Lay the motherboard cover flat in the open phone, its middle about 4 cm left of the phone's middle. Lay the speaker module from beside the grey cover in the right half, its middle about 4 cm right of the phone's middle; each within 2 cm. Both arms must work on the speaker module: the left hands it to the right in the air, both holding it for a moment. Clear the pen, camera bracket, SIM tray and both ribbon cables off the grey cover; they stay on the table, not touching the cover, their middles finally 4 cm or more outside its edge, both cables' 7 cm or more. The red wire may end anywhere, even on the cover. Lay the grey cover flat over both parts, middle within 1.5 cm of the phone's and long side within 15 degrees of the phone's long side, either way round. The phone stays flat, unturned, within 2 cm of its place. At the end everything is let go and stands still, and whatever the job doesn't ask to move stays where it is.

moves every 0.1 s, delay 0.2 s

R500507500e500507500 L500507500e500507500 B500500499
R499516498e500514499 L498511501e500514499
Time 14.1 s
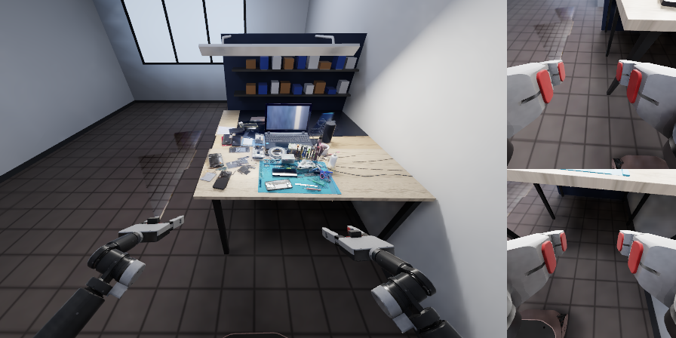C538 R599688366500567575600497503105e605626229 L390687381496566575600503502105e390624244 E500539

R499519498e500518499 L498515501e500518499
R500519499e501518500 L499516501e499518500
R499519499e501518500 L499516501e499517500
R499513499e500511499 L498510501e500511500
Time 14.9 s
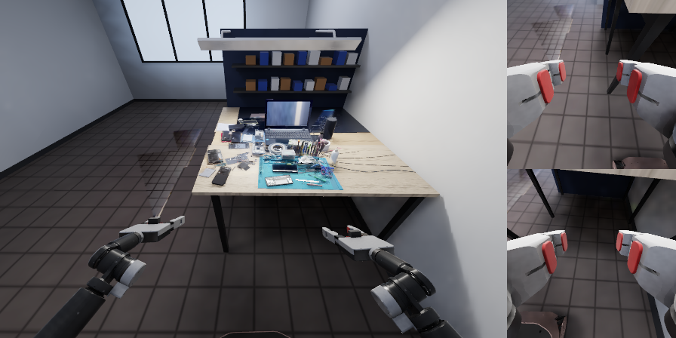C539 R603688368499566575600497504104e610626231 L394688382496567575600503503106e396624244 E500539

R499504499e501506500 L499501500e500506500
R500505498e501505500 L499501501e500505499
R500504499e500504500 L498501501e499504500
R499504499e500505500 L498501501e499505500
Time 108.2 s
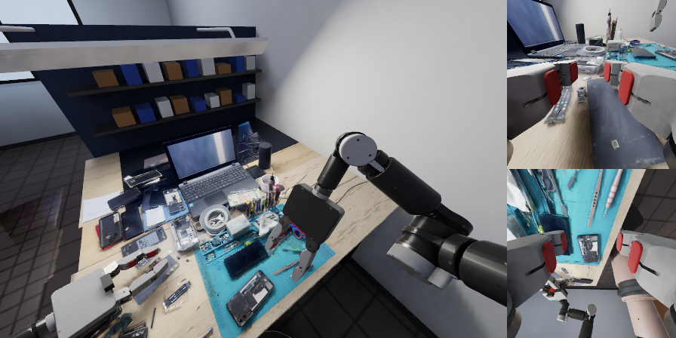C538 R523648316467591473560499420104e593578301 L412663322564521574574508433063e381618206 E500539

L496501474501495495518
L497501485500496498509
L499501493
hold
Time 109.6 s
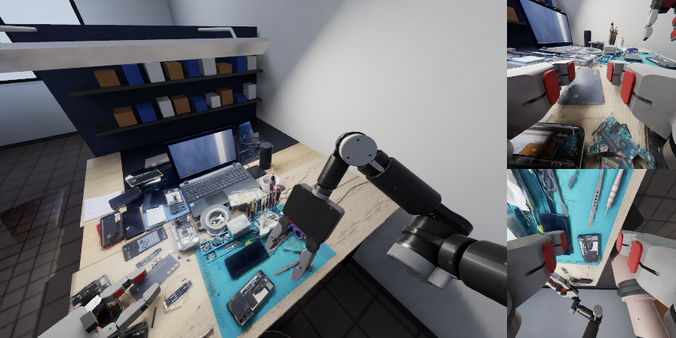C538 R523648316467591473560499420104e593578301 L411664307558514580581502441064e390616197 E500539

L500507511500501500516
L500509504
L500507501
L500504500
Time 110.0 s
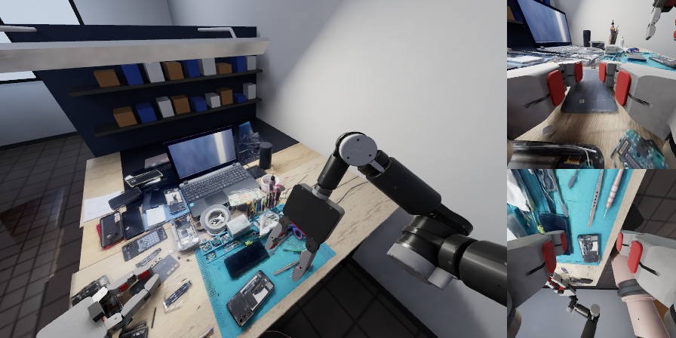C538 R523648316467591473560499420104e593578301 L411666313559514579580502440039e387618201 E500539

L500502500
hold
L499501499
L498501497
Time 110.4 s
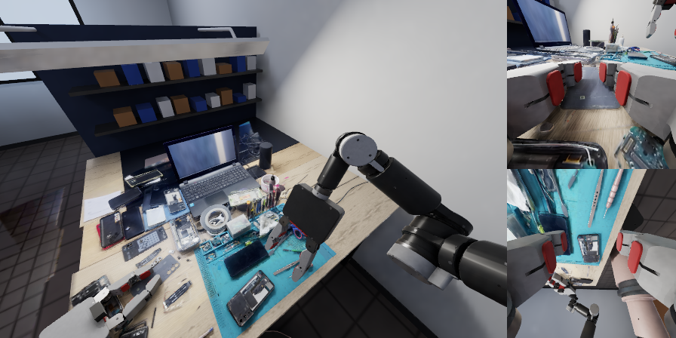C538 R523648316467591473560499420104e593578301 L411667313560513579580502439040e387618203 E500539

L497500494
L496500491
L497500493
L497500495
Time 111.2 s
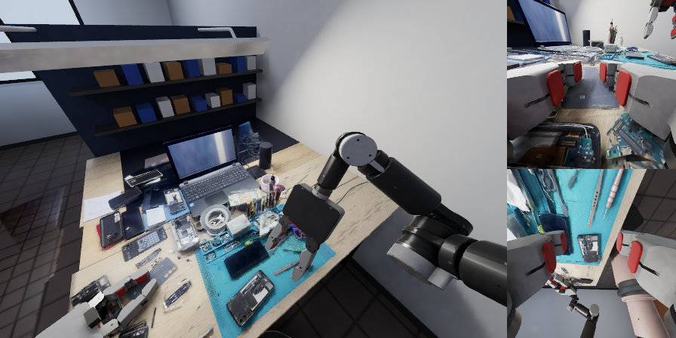C538 R523648316467591473560499420105e593578301 L409667309560513579579502439040e386617201 E500539

L499492498500500500539
L499494499500500500527
L499497500500500500509
hold
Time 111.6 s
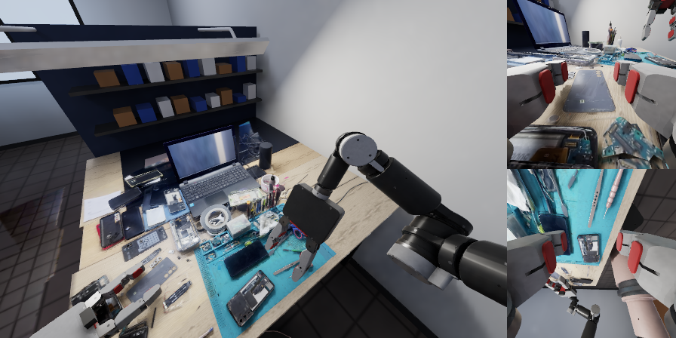C538 R523648316467591473560499420105e593578301 L409664308560514579579502439101e386616199 E500539

hold
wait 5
L500503501500500500478
L500506502499499500478
L500507502
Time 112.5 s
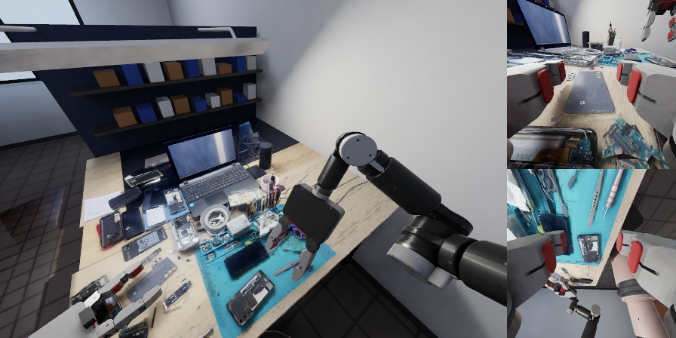C538 R523648316467591473560499420105e593578301 L409664308560514579579502439095e387616199 E500539

L501507502
L501506501
L500505500
L500504500
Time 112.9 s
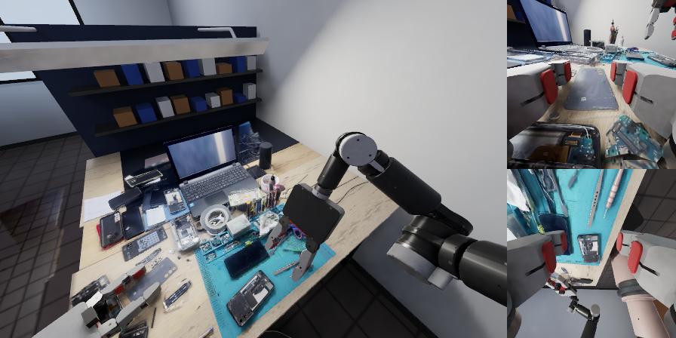C538 R523648316467591473560499420105e593578301 L409666309559514579580501440084e387617200 E500539

L500503500
L500503500
L500503500
L500502500
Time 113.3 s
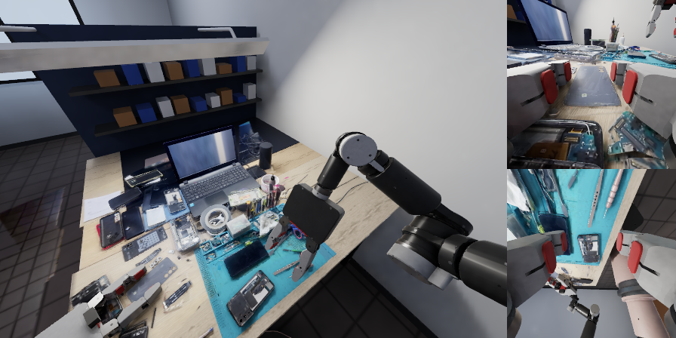C538 R523648316467591473560499420105e593578301 L409668310559514580580502440084e386617201 E500539

hold
hold
hold
hold
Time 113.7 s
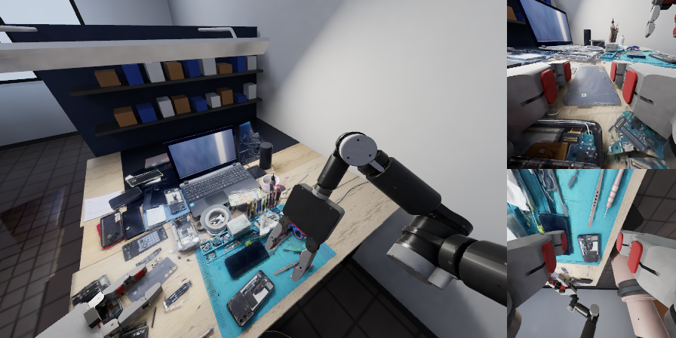C538 R523648316467591473560499420105e593578301 L409668310559514580580503440084e386617202 E500539

hold
L500501500500500500500
L500502500501500501500
hold
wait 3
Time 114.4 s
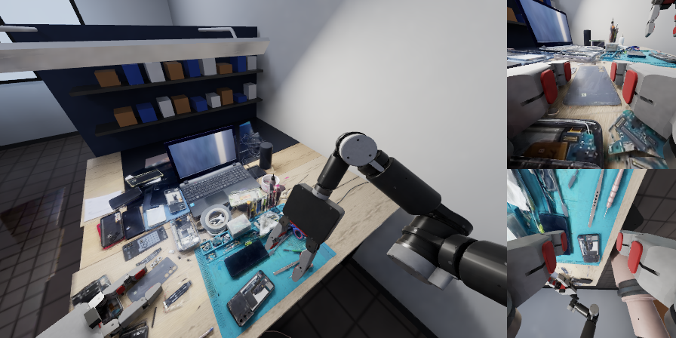C538 R523648316467591473560499420105e593578301 L409668310559513580580503440084e386618202 E500539

hold
hold
L500500500498500501500
L501499500497500502500
hold
L500500500
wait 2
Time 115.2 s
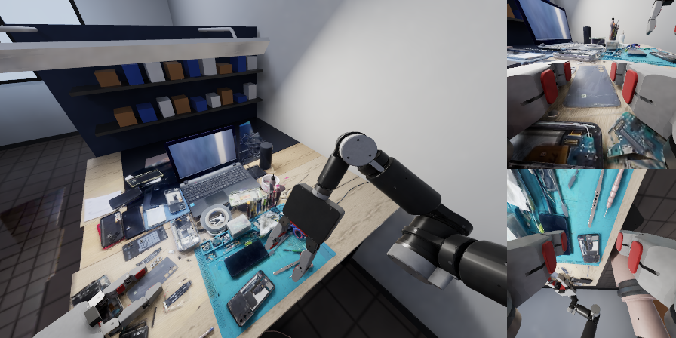C538 R523648316467591473560499420105e593578301 L409668310559516579580503440084e387617200 E500539

hold
hold
L501500500500500500494
L501500500500500500494
L500501501500500500495
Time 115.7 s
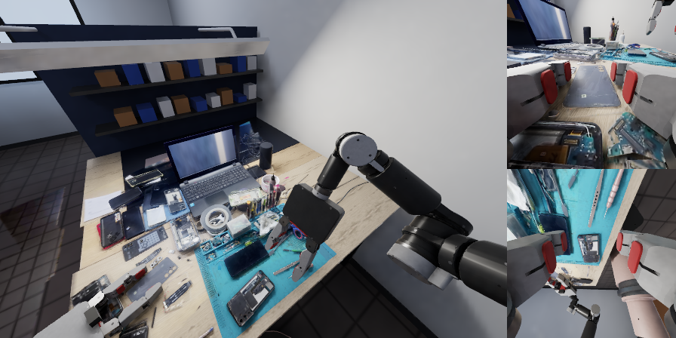C538 R523648316467591473560499420105e593578301 L409668310559516579580503440080e387617200 E500539

L500501501500500500493
L500500500500500500507
L501500499500500500505
hold
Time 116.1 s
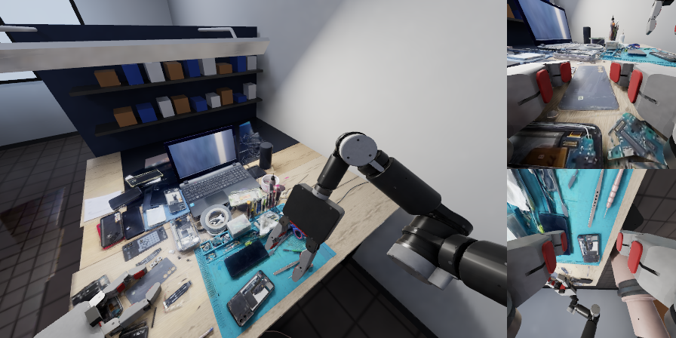C538 R523648316467591473560499420105e593578301 L409668310559516579580503440068e387617200 E500539

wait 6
L500499501
L500497500
L500496500
L500495500
L500495501
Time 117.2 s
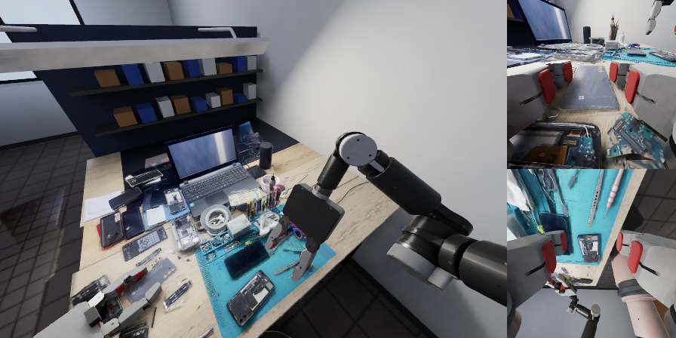C538 R523648316467591473560499420105e593578301 L409667310559517579580503440070e387617200 E500539

L500497501
L500497500
L500497500
hold
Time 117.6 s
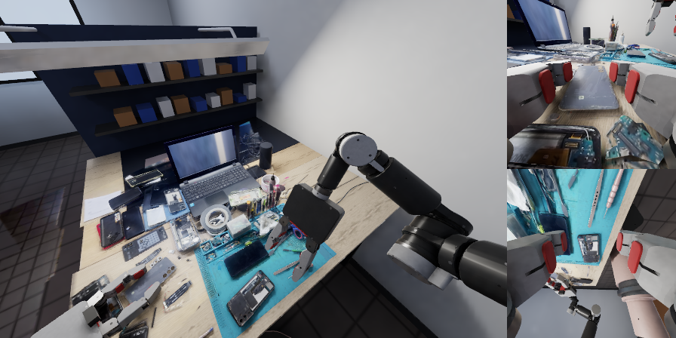C538 R523648316467591473560499420105e593578301 L409666310559517579580503440070e388616199 E500539

hold
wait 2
L503499500
L505500499
L508500496
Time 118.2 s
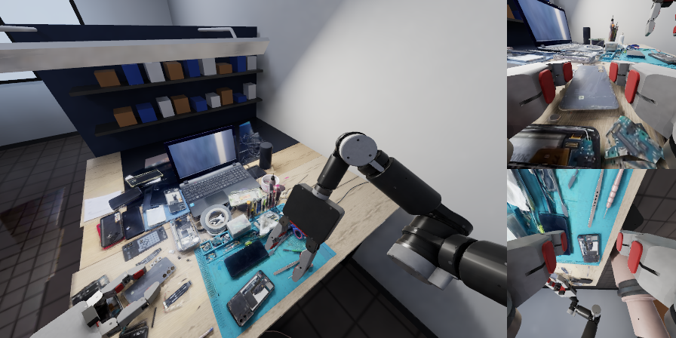C538 R523648316467591473560499420105e593578301 L409665310559517579580504440070e388616198 E500539

L511500495
L516500493
L521500492
L522500491
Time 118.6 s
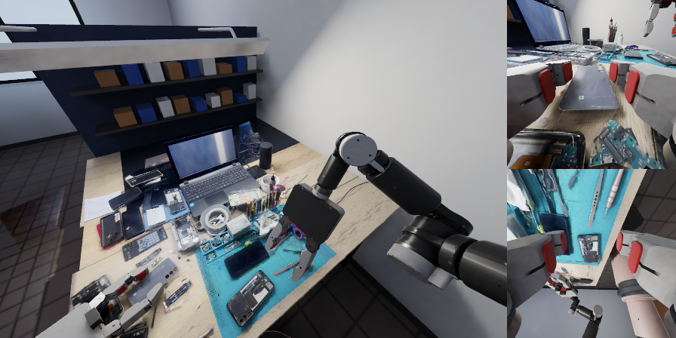C538 R523648316467591473560499420105e593578301 L413665308559517579580503440070e392616196 E500539

L523500490
L523500490
L521500491
L522500491
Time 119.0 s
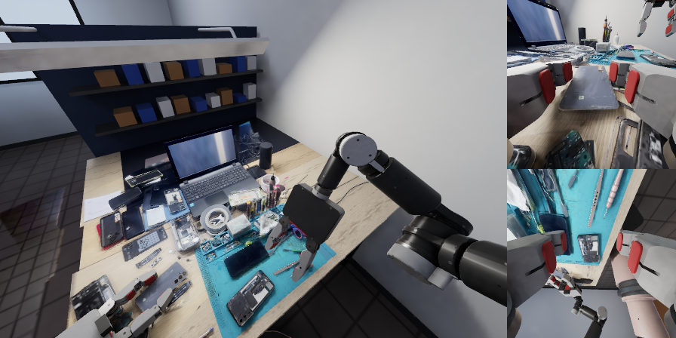C538 R523648316467591473560499420105e593578301 L423665304559517579580503440070e400614193 E500539

L523499490
L519499492
L516500493
L509503496
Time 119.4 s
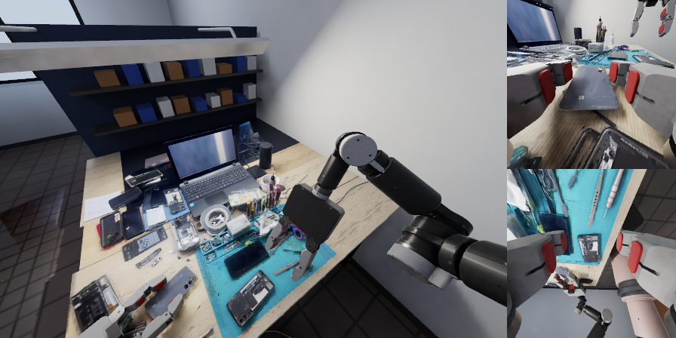C538 R523648316467591473560499420105e593578301 L432665300559517579580503440070e408612190 E500539

L503506499
L501506500
L501505500
L500503500
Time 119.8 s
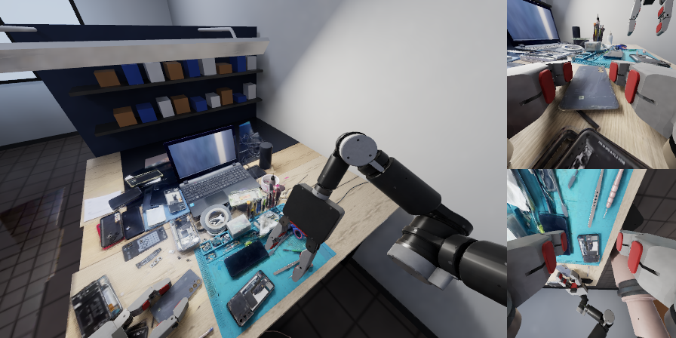C538 R523648316467591473560499420105e593578301 L436667299558517579580503440070e411611189 E500539

L500503500
L500503500
hold
L500498500
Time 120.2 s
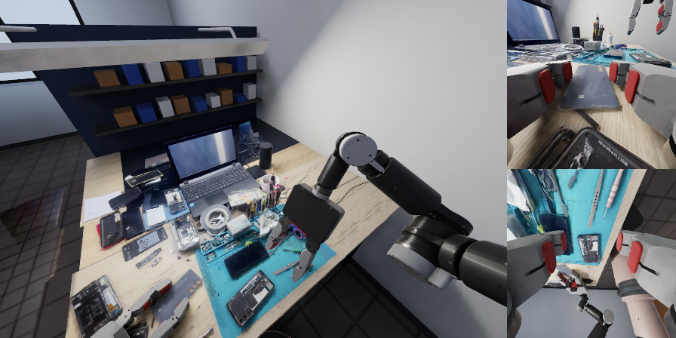C538 R523648316467591473560499420105e593578301 L436668299559516579580503440070e410612190 E500539

L500494500
L500488500
L500484500
L500487500
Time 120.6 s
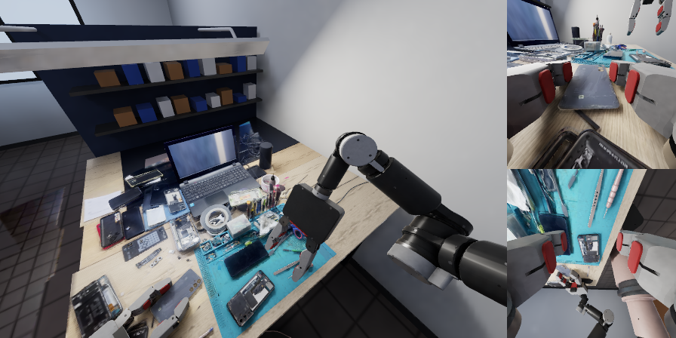C538 R523648316467591473560499420105e593578301 L436666299559516579580503440070e410611190 E500539

L501492500
L500496500
hold
hold
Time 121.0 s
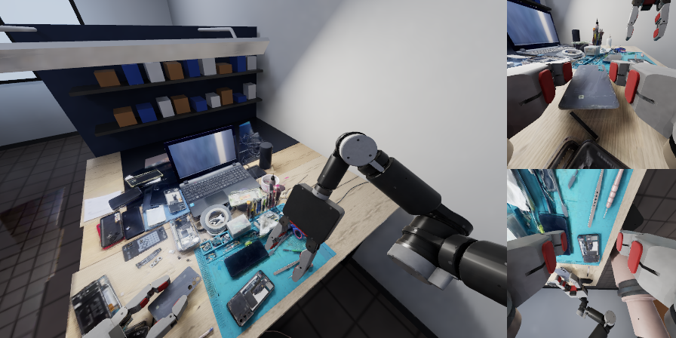C538 R523648316467591473560499420105e593578301 L436662299559516579580503440070e412609188 E500539

hold
Le487496493
Le475492486
L502500498e470490485
Le467489487
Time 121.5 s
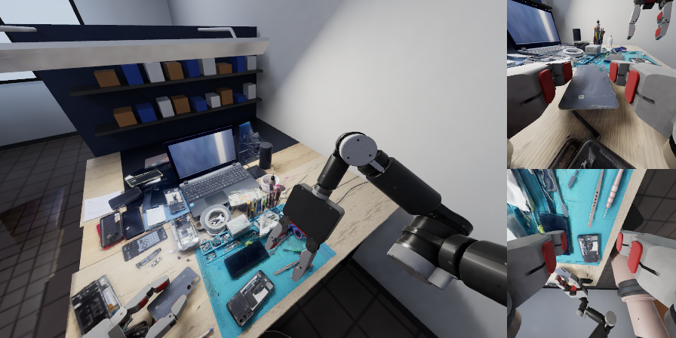C538 R523648316467591473560499420105e593578301 L435662299558517580580503440070e409608186 E500539

L502500500e462488488
L502502498e465488490
L503503497
L502503498
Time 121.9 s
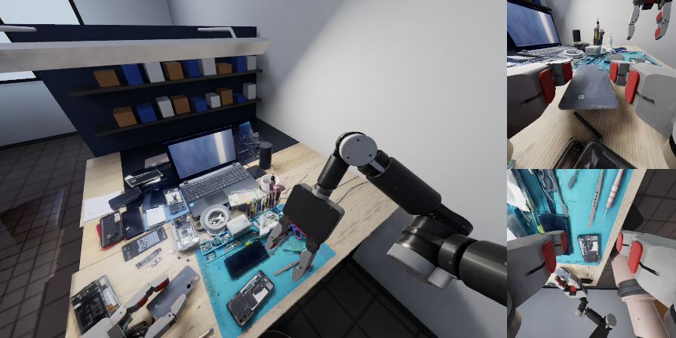C538 R523648316467591473560499420105e593578301 L435661299558516579580505440070e400605181 E500539

L500502499
hold
hold
hold
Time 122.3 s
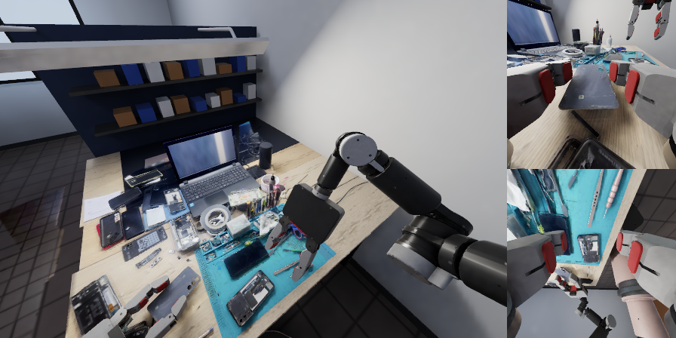C538 R523648316467591473560499420105e593578301 L435662299558517579580504440070e396604180 E500539

hold
L504500499
L509499499500501499500
L519497499500503499500
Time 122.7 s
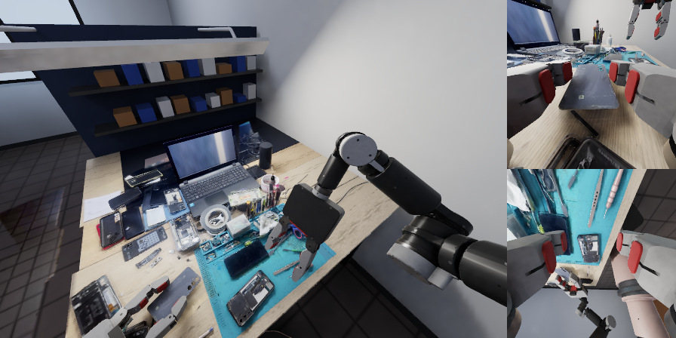C538 R523648316467591473560499420105e593578301 L436662299559517579580503440070e395603179 E500539

L528494499500503500500
L540495498500505500500
L548498498500506499500
L555498498500507499500
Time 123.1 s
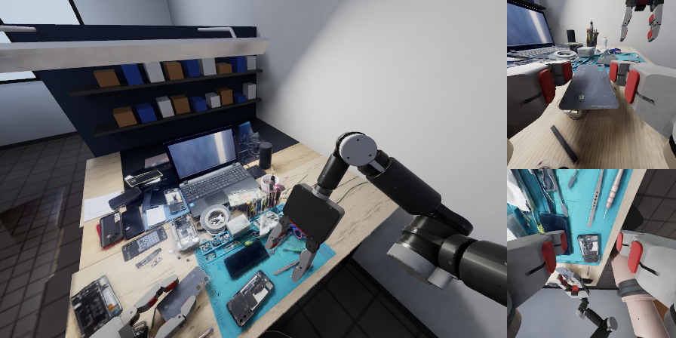C538 R523648316467591473560499420105e593578301 L446660298562517577577503437070e396603179 E500539

L560498498500508499500
L562498497500508499500
L561498497501508499500
L551498498501507499500
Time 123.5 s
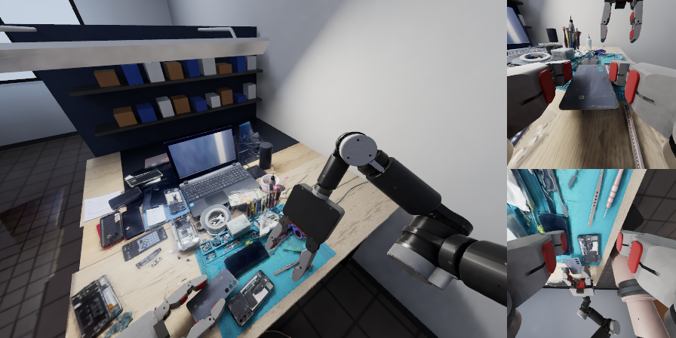C538 R523648316467591473560499420105e593578301 L470661298570517569570502429070e400606180 E500539

L542498498500506499500
L531500499500504499500
L523501499
L516504499
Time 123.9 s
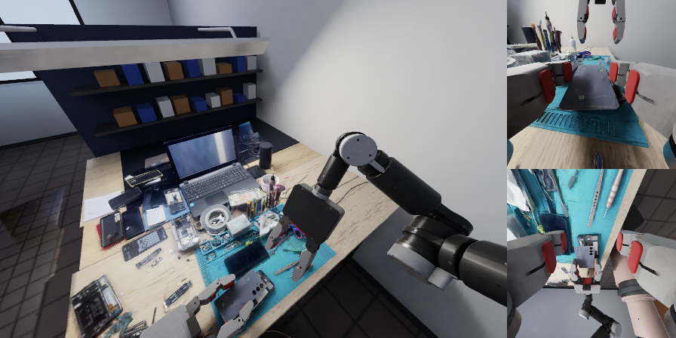C538 R523648316467591473560499420105e593578301 L490660297577516562563502422070e405610184 E500539

L513507500
L507506500
L502505499
L501503500500501500509
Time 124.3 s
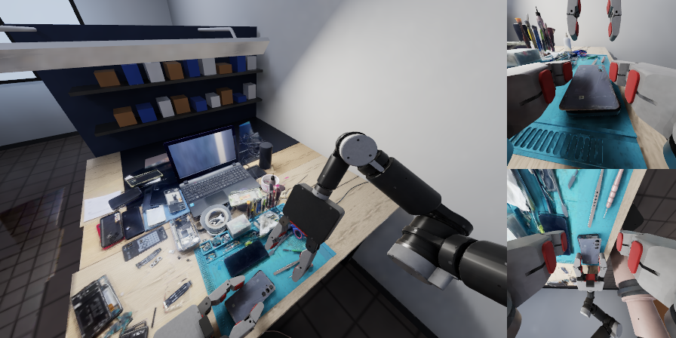C538 R523648316467591473560499420105e593578301 L497663297577516561562502422070e408612186 E500539

L501501500500501500509
L500500500500500500511
L500501500500500500513
L500497500500500500506
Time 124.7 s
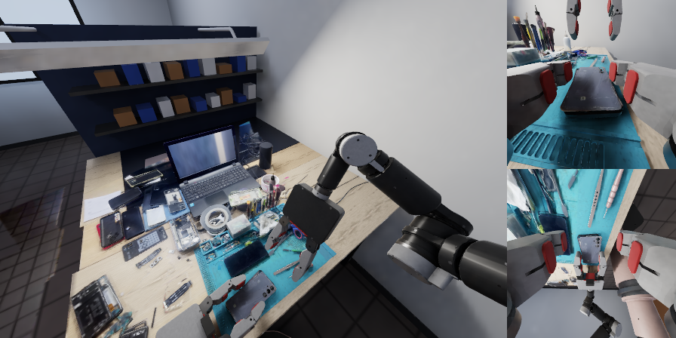C538 R523648316467591473560499420105e593578301 L497664298577515561562502422079e408612187 E500539

L500493500
L495488495500500500507
L489485491500500500506
L480484487500500500508
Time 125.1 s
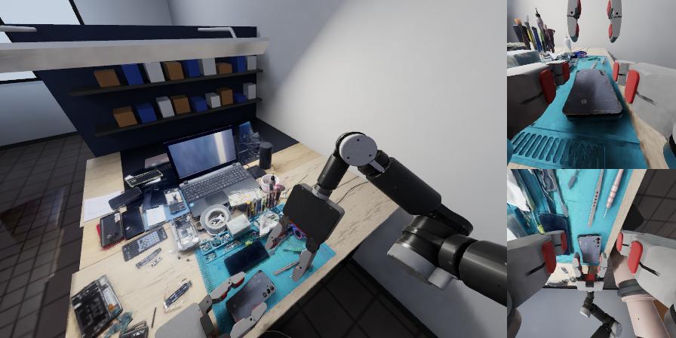C538 R523648316467591473560499420105e593578301 L496661298577515562562502422091e408611186 E500539

L473486482500500500506
L475490483500500500506
L481492486
L487494491
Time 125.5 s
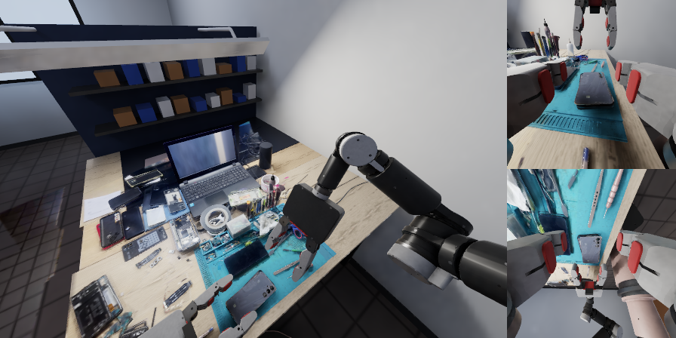C538 R523648316467591473560499420105e593578301 L488655292577515562562502422102e403606179 E500539

L491497494
L496498497
hold
hold
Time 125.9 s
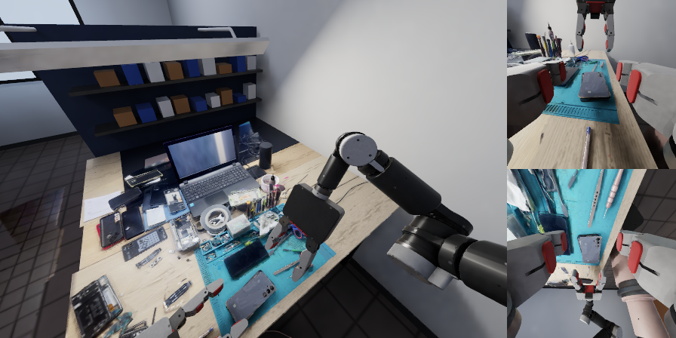C538 R523648316467591473560499420105e593578301 L482653288577515562562502422105e400602176 E500539

hold
hold
hold
hold
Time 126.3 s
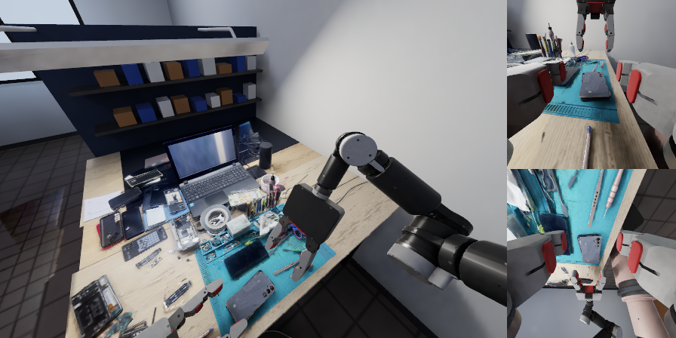C538 R523648316467591473560499420105e593578301 L482652288577515562562502422105e400602176 E500539

hold
hold
hold
hold
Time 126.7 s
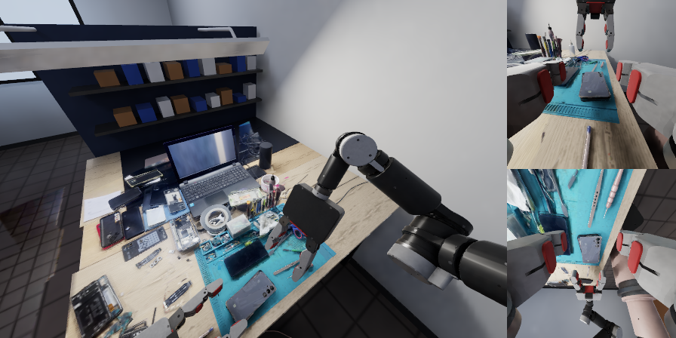C538 R523648316467591473560499420105e593578301 L482652288577515562562502422105e400602176 E500539

hold
hold
hold
hold
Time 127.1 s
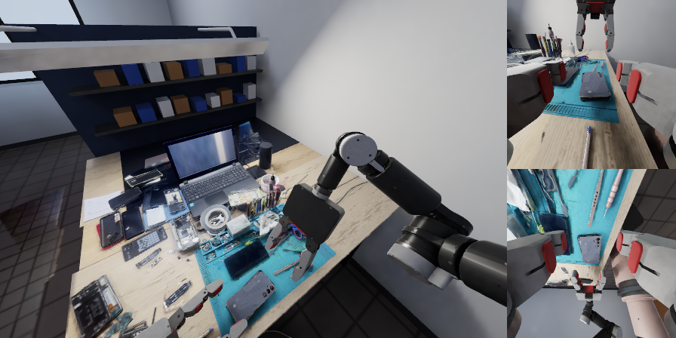C538 R523648316467591473560499420105e593578301 L482652288577515562562502422105e399602176 E500539

done
